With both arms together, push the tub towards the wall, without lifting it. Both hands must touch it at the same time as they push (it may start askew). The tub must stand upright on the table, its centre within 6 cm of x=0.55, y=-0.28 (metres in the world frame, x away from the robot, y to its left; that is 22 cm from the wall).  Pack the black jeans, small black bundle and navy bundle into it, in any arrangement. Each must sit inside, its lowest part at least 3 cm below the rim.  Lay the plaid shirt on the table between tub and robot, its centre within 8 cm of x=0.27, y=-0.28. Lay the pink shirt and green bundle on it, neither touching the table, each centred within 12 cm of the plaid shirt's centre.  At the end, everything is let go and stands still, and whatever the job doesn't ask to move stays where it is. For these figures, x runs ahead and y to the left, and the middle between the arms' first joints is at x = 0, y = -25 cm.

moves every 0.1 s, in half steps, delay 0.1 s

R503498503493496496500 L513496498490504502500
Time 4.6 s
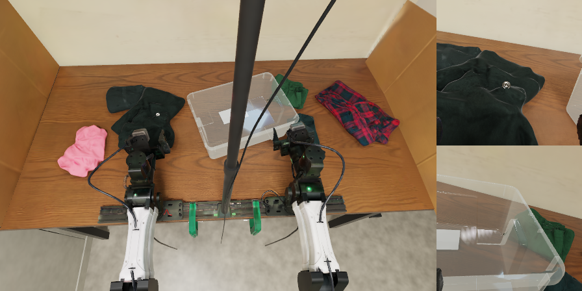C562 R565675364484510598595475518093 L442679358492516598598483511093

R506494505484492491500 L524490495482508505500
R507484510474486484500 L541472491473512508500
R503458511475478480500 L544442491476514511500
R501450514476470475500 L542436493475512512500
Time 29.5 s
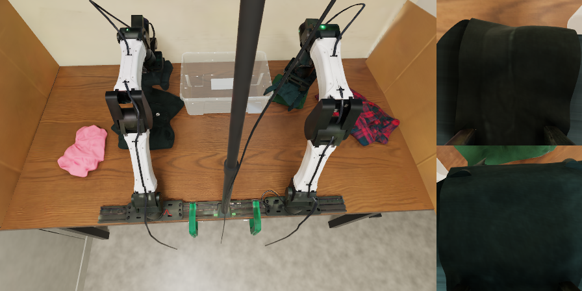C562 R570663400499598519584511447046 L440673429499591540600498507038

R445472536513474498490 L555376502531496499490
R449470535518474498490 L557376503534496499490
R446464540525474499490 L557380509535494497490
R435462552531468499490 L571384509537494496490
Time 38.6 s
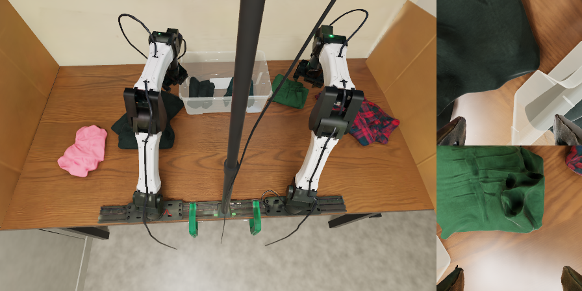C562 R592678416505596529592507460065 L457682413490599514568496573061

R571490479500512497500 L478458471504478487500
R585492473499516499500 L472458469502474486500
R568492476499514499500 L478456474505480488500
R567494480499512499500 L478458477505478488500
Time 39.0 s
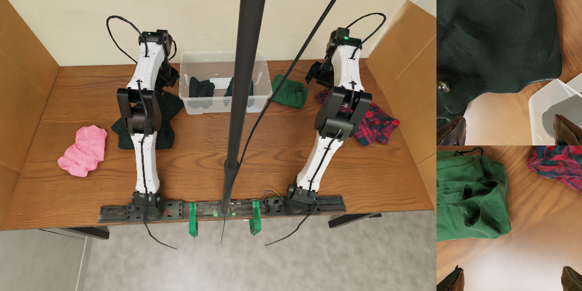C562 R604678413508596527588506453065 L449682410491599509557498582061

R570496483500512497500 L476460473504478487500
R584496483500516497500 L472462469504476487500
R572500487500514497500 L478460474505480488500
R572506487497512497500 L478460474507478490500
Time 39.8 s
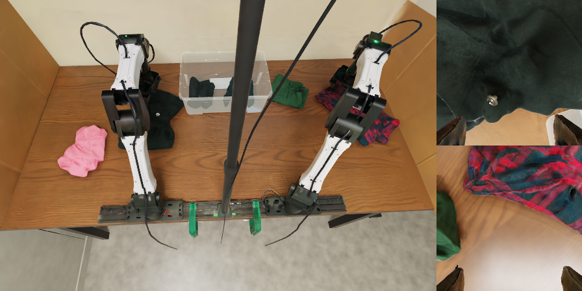C562 R626677406513596524579505439065 L434682402494600500533502594061

R576514486494514497500 L478464477507478490500
R587516483494516497500 L475466474505476488500
R576518483494514497500 L481466480507480490500
R566518485494512497500 L497464489510488493500
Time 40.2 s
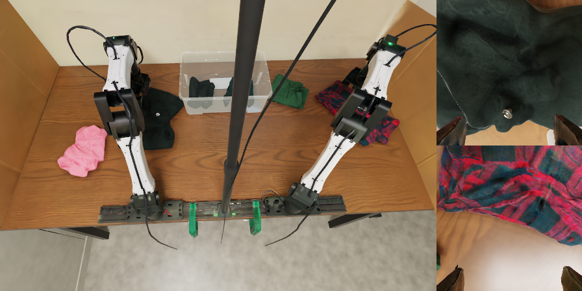C562 R638678404515596522574504433065 L426682398497600497520503598061

R555514488497510497500 L514464494510496493500
R552514491497508497500 L521464498511500494500
R549516488497508497500 L521464498511502494500
R542516490497508497500 L521464498510502495500
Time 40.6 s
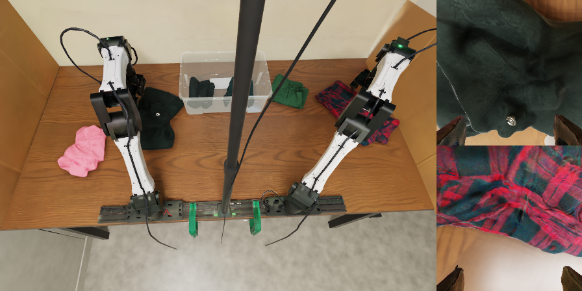C562 R645678402517596522570503429065 L424683397498600497515504599061

R535516492497506497500 L520462499511502497500
R532514495497506497500 L517466499511502497500
R532514495497506497500 L514478499506502497500
R534514493497506497500 L513494501
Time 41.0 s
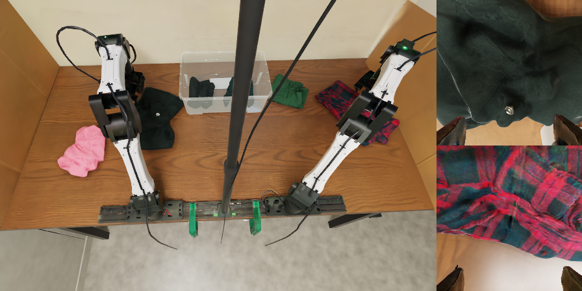C562 R649679401519596521569503427065 L425678396499600501515499599061

R532516492496506499500 L509506503
R528514493496504499500 L504506504
R521516495 L502506504
R515516495 L499506504
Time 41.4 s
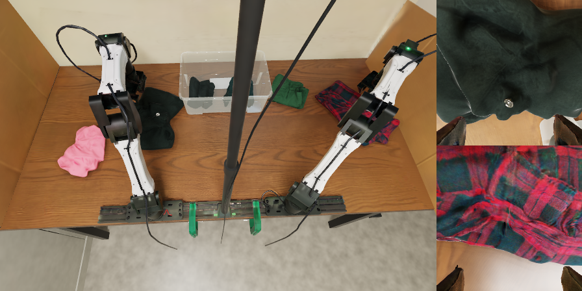C562 R652679401520596521567503426065 L426677396500600502516498599061

R513514495 L499506504
R513514495 L497504503
R513514495 L497504503
R511512494 L499504504
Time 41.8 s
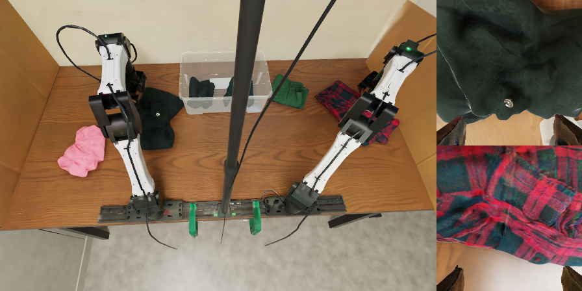C562 R652680401520596521567502426065 L426677396500600502516498599061

R507508495 L499506504
R504502498 L499506501
L499506501
L500502500
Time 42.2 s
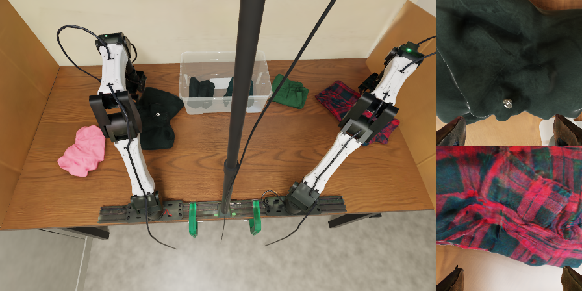C562 R654681400520596519567501426065 L426678397500600501516499599061

hold
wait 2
R509526511 L497530500
R519550520501500499500 L497560503497498500500
R525568526504500498500 L498580493493498499500
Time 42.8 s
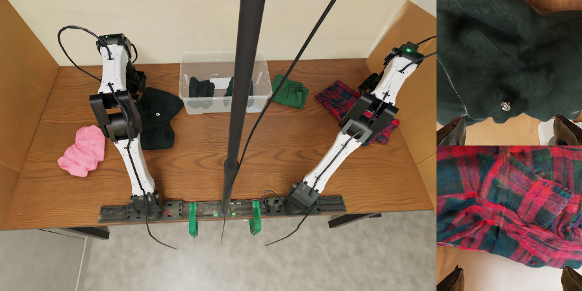C562 R655682401521596520567501426065 L426680398500600502516498599061

R519584518 L500584489493498499500
R515594511493500507500 L500588489493498499500
R515600511490500507500 L500588489493498499500
R512578511495500506500 L501568487493498499500
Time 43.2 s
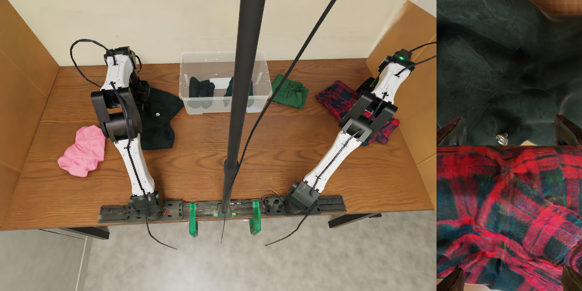C562 R659694405521595521567501425065 L426693399500600501515499599061

R509556508497500503500 L501564484493500499500
R507536507 L499560486
R504536504499500501500 L499556486
R498548496 L501552484493500499500
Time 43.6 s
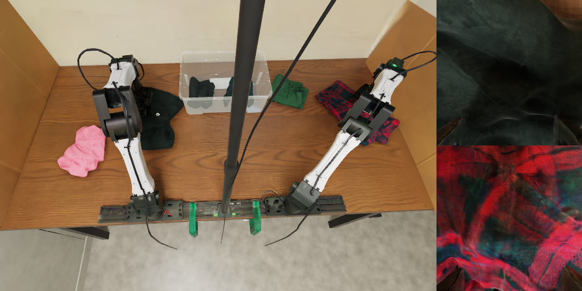C562 R661703407520596519567501426065 L426702399500600501515499599061

R494552492495500506500 L501546484493500499500
R495544493 L499540486
R494532492 L499530486
R494530492 L501528487
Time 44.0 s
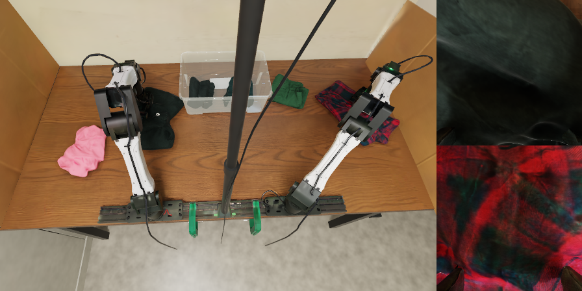C562 R661708408519596518567501426065 L426707398501600500515500599061

R494530492 L501530487
R494532492 L499534486
R494534492 L501536484
R494532492 L501532484
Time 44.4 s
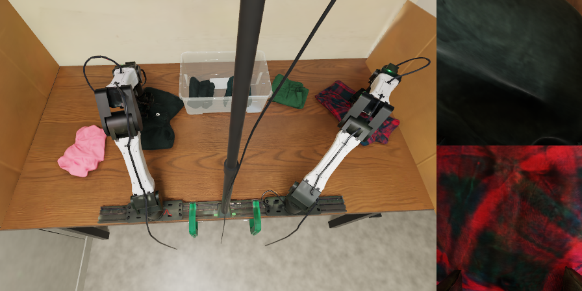C562 R661711408519596519567501426065 L426709398501600500515500599061

R493528490 L499524486
R494524492 L499520486
R494522492 L499518486
R494520492 L501516487
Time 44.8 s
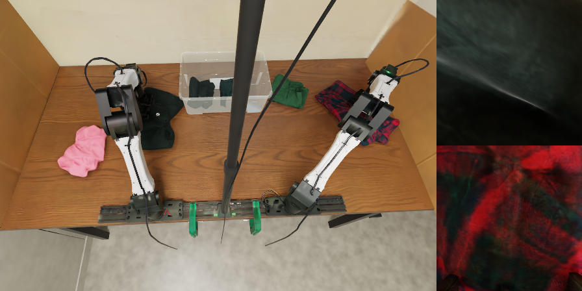C562 R661712408519596519567501426065 L426711398501600500515500599061

R494520492 L499516486
R494520492 L499516486
R494518492 L500514489
R497512494 L500510492
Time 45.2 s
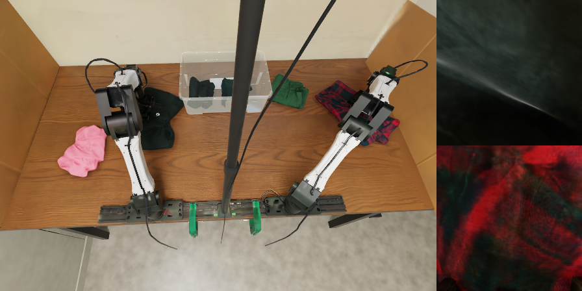C562 R660713407519597518567501426065 L426712398501600499515501599061

R498506496 L500508492
R498504496 L500508492
R497504497 L500508492
R497504497 L500508492
R498504496 L500508492
R497504497 L500508492
R497504497 L500508492
R497504497 L500508492
R497502497 L500508492
R497502497 L500508492
R497502497 L500508492
R497502497500500500460 L500508492497500500460
R498502496500500500460 L500508492497500500460
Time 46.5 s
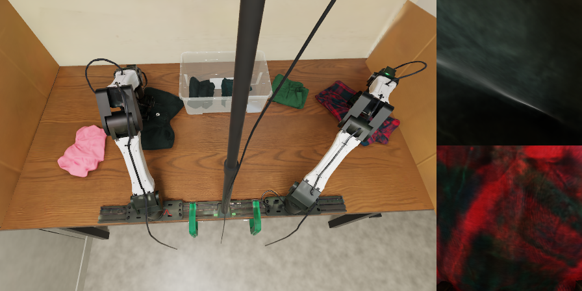C562 R660714407518597518567502426057 L426712398501600500515500599054

R500504494497500500460 L500508489497500500460
R500504494497500500460 L500508489497500500460
R500504494497500500460 L500508489496500499460
R500504494497500500460 L500508489494500500460
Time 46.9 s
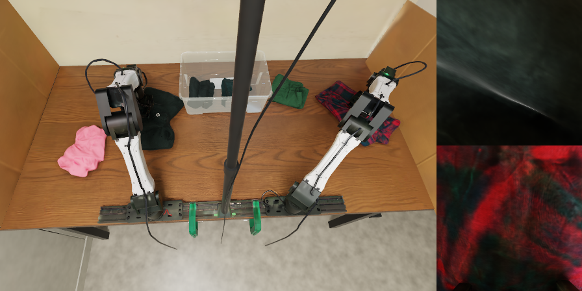C562 R660714407518596519567502426045 L426712398501600500515500599041

R500504494 L500508489494500500460
R500504494 L500508492
R501504496 L500508492
R500502497 L500508492
L500508492
L500508492
L500508492
L500508492
L500508492
L500508492
L500508492
L500508492
L500508492
L500508492
R506482503501500496490 L495482512506500503490
R510460507505498494490 L491458533516500504490
R494458480501492496490 L491442536516500504490
R477454457499488499490 L490428537517500505490
R464450436497484503490 L489414544520500505490
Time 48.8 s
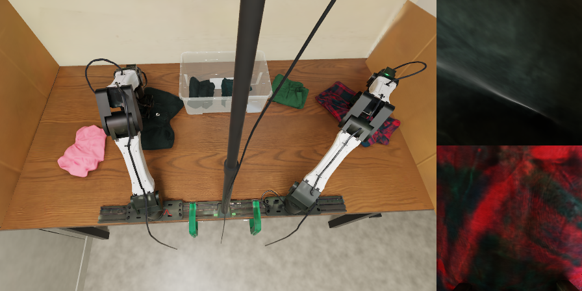C562 R659714405518597517568500427045 L426711398501600501515499599040

R471448457503486503490 L489418541520500505490
R468448467507482501490 L490402537520500505490
R459448468510480501490 L491384533521498506490
R449448461511476502490 L491366533524498506490
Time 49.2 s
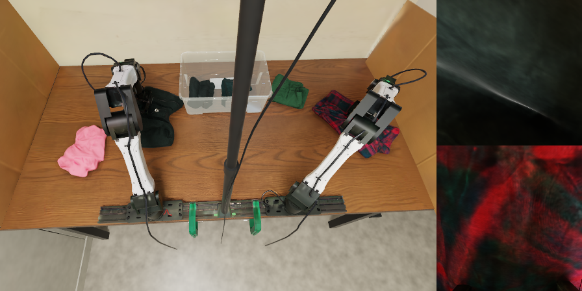C562 R653714392513599510573497432045 L426705400500600501515499599040

R461446477513480501490 L491376530526498505490
R461446483514480502490 L493366529531498507490
R454448485516478504490 L494352527539498508490
R465448497517484502490 L494362527539500508490
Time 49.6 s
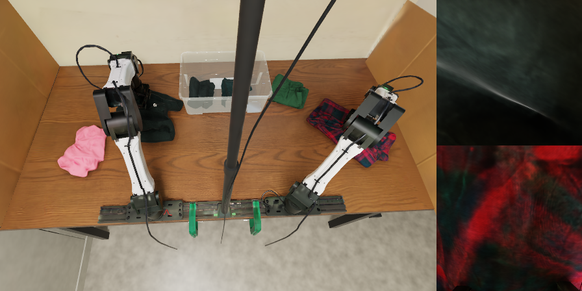C562 R646714381509599506579497439045 L426698401500600502514498599041

R460450496519482504490 L495348526541500508490
R468452503520486502490 L497362521537500507490
R460450502521482501490 L498352517537500507490
R459450503524478498490 L500338511539498508490
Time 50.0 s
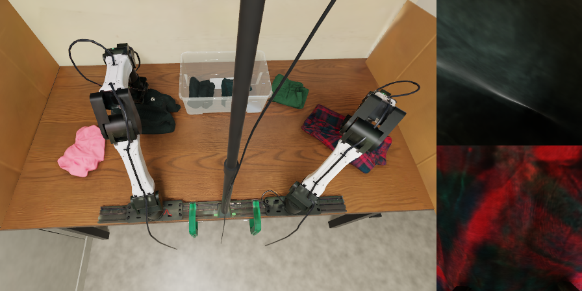C562 R640714374505600505584498445045 L425688402499599510514490598041

R469450515524482498490 L500354511537498507490
R469448515527480498490 L502344510541498508490
R480448525527486498490 L502362510537500507490
R467446518528482496490 L505348507539500508490
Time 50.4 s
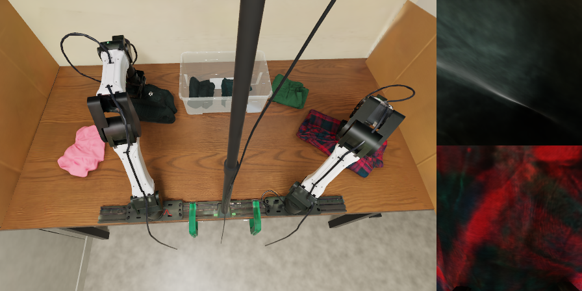C562 R634714368504600506588500452045 L425679402497599516514484598041

R461444518530478495490 L507334504541500508490
R470444524527482495490 L506350503539500508490
R469444528528480493490 L507340501541500508490
R480448536528486493490 L507362498537500507490
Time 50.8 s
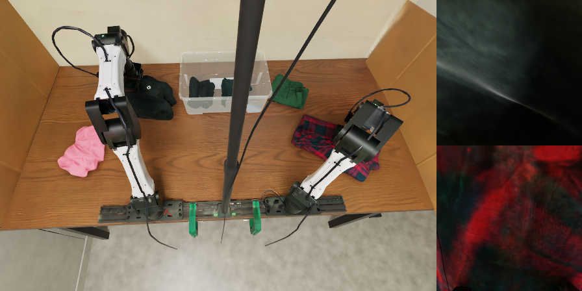C562 R628714364503600508591501459045 L426669402496597522514478597041

R466446528527482495490 L510352498540500507490
R457446531530478495490 L513338495543500507490
R463448537528480493490 L511350494540500507490
R460448540530478495490 L512344492543500507490
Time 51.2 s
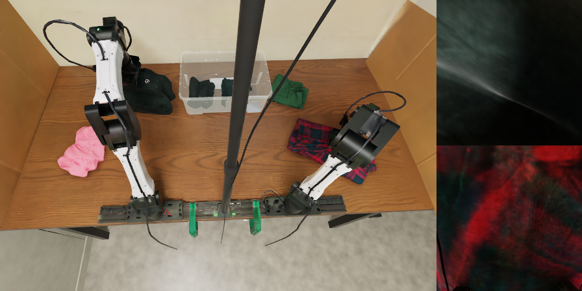C562 R623713360502600509594501465045 L427659402495596529515472595041

R475450545530484495490 L511370491536500506490
R459448541530480495490 L532370497540500501490
R448448542532478495490 L554370504542500498490
R439448539532474495490 L568366503544500497490
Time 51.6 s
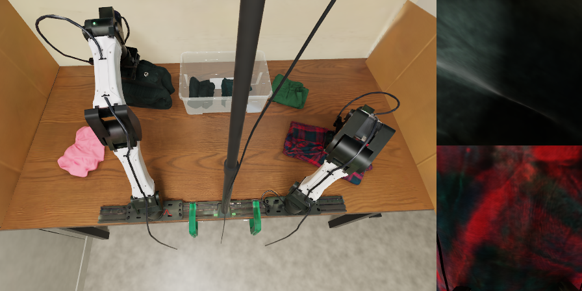C562 R617713357502599511596501473045 L429651403494593535515466593041

R436450539531474496490 L578374507544500494490
R434452539530476497490 L581392510541500491490
R428454540530476497490 L583402514541498489490
R449454543528482499490 L558406505536498490490
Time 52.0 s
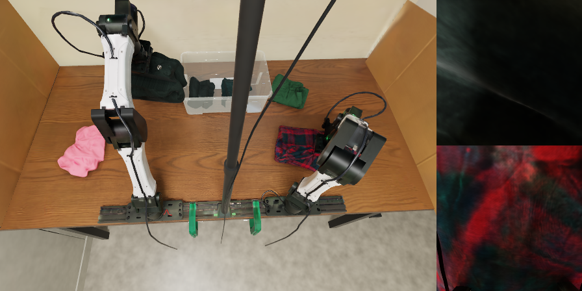C562 R607712355502599513599500485045 L442647408498590544516457589041

R448456542528484502490 L557414501532496489490
R439458539527482500490 L561416505532498486490
R422460537526480502490 L577416511533500485490
R442458539527486503490 L562420503529500486490
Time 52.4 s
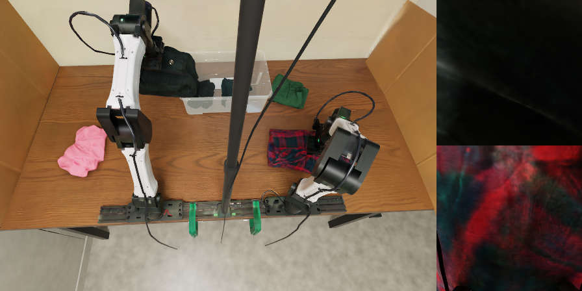C562 R598711354501599515600499495045 L452645412502587550514450586041

R442460536524490503490 L563426506528500485490
R432462535523492505490 L564430513529498483490
R418462533521490506490 L579434521529500480490
R439462533521496506490 L561440510522500485490
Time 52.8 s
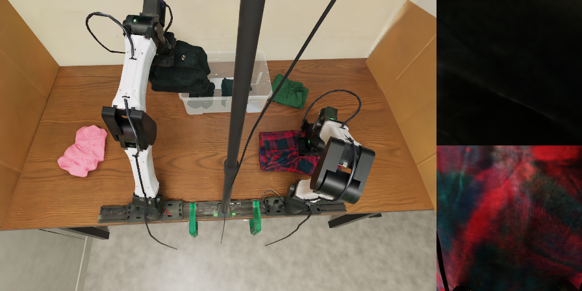C562 R589711354500599516600499505045 L463642416507582556512443581041

R439464536521500506490 L560444515521500484490
R432464535521502506490 L565446524525500482490
R416464534523502508490 L581438534529502480490
R436464534523506508490 L564434519525502482490
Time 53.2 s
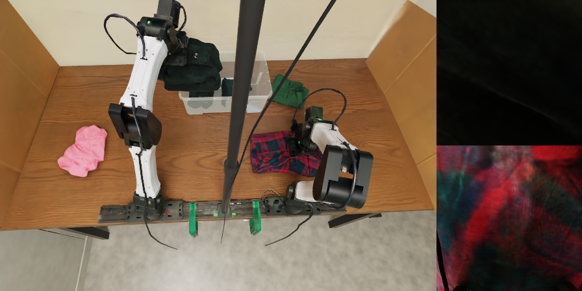C562 R580710353500599516599498510045 L474643420513579560509439579041

R436464534522510509490 L563438517522500482490
R426466535522510509490 L563428529529500478490
R415466536520508511490 L579420535534502475490
R432464535520510511490 L564424519529502478490
